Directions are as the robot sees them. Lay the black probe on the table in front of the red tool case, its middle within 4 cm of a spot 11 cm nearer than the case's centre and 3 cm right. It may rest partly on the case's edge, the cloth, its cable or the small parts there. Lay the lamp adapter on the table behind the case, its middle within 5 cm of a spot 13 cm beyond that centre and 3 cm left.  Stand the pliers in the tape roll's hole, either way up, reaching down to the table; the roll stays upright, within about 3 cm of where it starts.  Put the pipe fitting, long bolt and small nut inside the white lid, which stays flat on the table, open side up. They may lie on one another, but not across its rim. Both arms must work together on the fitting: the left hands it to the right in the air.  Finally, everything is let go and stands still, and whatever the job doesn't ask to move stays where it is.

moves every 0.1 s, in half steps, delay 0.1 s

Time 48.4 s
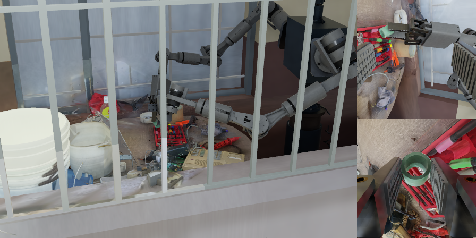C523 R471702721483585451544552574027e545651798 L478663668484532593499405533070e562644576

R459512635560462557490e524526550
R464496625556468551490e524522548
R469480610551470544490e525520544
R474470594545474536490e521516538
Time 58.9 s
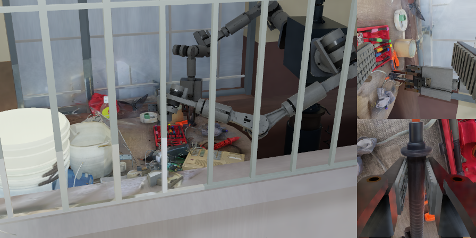C523 R513705724501600504402501518016e536634788 L478663668484532593499405533070e562644576

R504498474
R502498472502500498490
R502498472504502498490
R504498470
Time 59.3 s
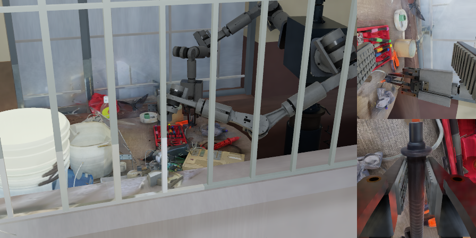C523 R513704718502600506402501520016e536632781 L478663668484532593499405533070e562644576

R504498470502500500490
R504498472504502500490
R504498470
R504500474502500498490
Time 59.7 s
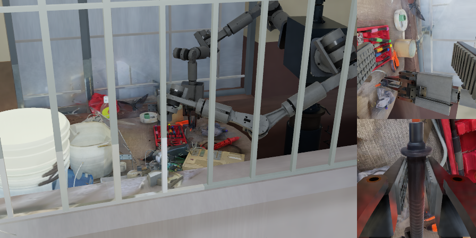C523 R514704712502600508402500521016e537630773 L478663668484532593499405533070e562644576

R502508480
R502516480
R503516482
R503520490
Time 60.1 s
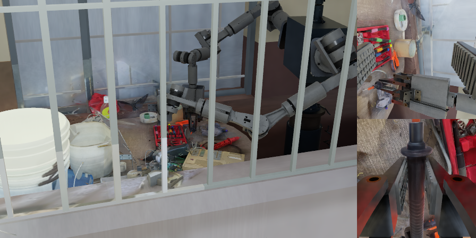C523 R515707708503600509402501521016e539629768 L478663668484532593499405533070e562644576

R502526496
R500528500
R502524500
R502518500
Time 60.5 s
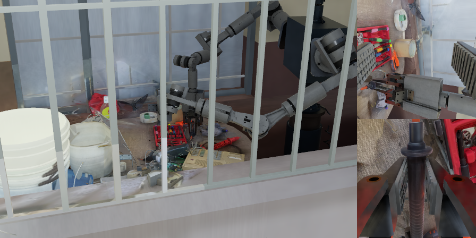C523 R514712707502600509402500521016e540630767 L478663668484532593499405533070e562644576

R500516500e498496500
R500514500e496494500
R500510502
R500504502500500500516
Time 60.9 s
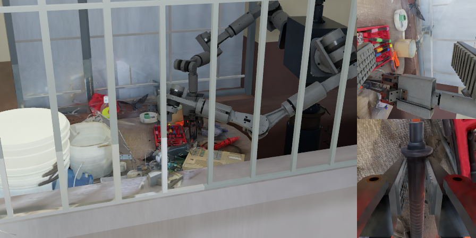C523 R515715707503600509402501520016e540631767 L478663668484532593499405533070e562644576

R500502500500500500516
R500500500500500500515
R500500500500500500506
hold
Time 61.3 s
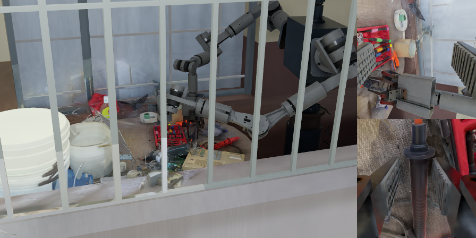C523 R515715707503600509402501521030e540630767 L478663668484532593499405533070e562644576

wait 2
R500488500
R500476500
R500472500
R498472500
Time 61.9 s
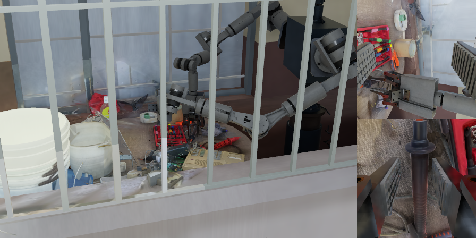C523 R515712708503599510402501520030e540629767 L478663668484532593499405533070e562644576

R498482500
R498482500500502500534
R500476498500500500534
R500472498500500502524
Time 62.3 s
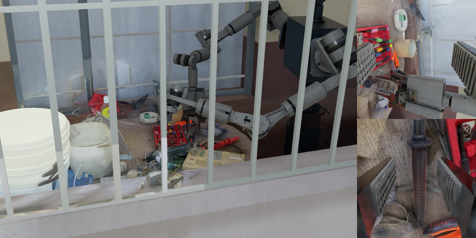C523 R515707708503599510402501521058e538627768 L478663668484532593499405533070e562644576

R500472500500500500506
R498482500e492480501
R498494498e494486502
hold
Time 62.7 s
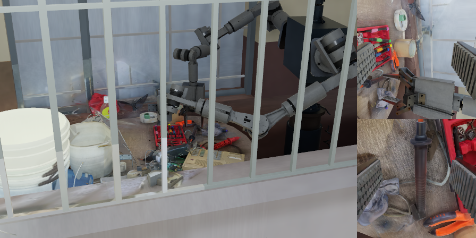C523 R515703707503600509402501520064e537625768 L478663668484532593499405533070e562644576

hold
hold
R498500500500502502500e500500502
R490498501500504506500e498498504
R482496503501506508500e495494508
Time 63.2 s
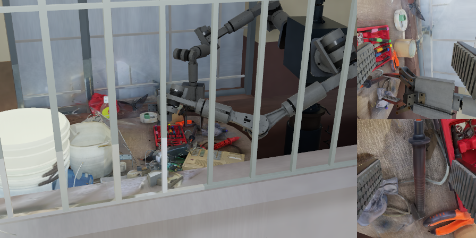C523 R514703708502600509402499522064e537624768 L478663668484532593499405533070e562644576

R476494504501508514500e493490509
R470492504499512518500e491490515
R461490505496514520500e488488519
R457488507496514522500e486484519
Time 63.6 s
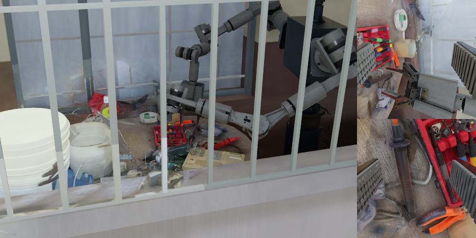C523 R507701708490599509406488531064e535622771 L478663668484532593499405533070e562644576

R457486507496516526500e486480521
R457484507494518526500e486478523
R457482509492518525500e484476525
R459482509490518527500e484472529
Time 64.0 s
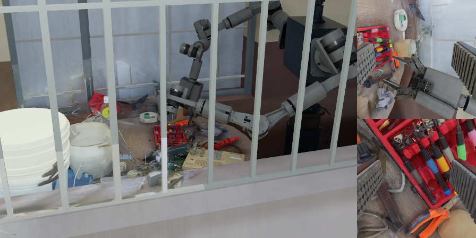C523 R498698710472596507415472545064e532617776 L478663668484532593499405533070e562644576

R465484509488516527500e483470531
R469484512486516525500e485470533
R477488514484516521500e485468533
R483490517482516519500e487466535
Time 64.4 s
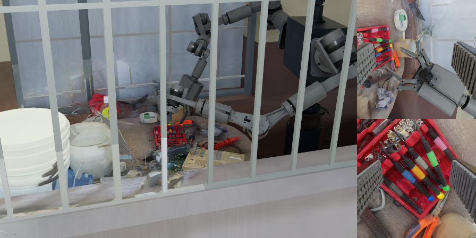C523 R491695712456590501428464559064e529611783 L478663668484532593499405533070e562644576

R490494519481514516500e487466535
R500498524481514513500e489464535
R505502533481514511500e491464535
R511506533481512507500e491464535
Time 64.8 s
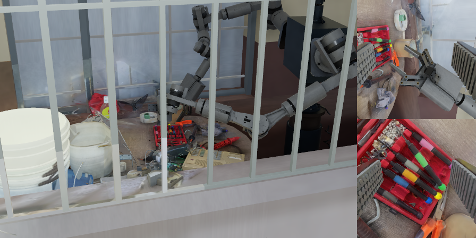C523 R491695716446584494440467573064e526603790 L478663668484532593499405533070e562644576

R519510540482514503500e493464534
R527514544482514501500e495464534
R530516549484512497500e497464532
R534516551486514495500e497466532
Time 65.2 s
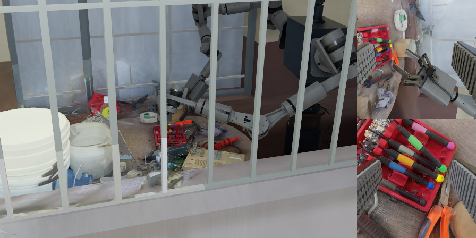C523 R496698725445583488448478583064e525596797 L478663668484532593499405533070e562644576

R538518553487514493500e500468530
R540518555487514491500e500468530
R540516555489514489500e502470528
R540516551491514489500e502474524
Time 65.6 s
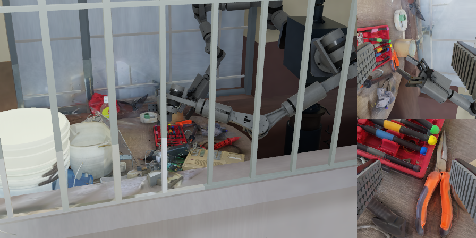C523 R505702736450585485457490590064e525589804 L478663668484532593499405533070e562644576

R536514549491514491500e502478520
R536512545493512491500e502480520
R531510539495510492500e503484516
R526508530497508492500e503486512
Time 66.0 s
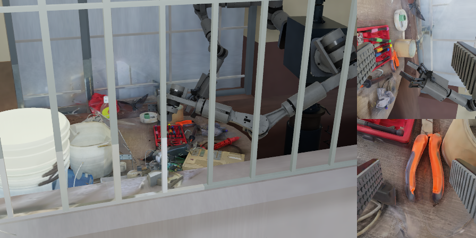C523 R512705746454587485466498594064e525585808 L478663668484532593499405533070e562644576

R520504524498506494500e501490508
R511502513e502496504
R504502504e500500502
R502500500
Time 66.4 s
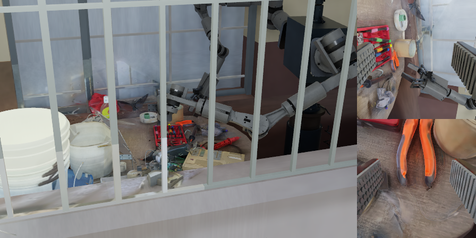C523 R515705749456588485468500595064e526583809 L478663668484532593499405533070e562644576

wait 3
R498512500
R492522499
R492528499
R492528497
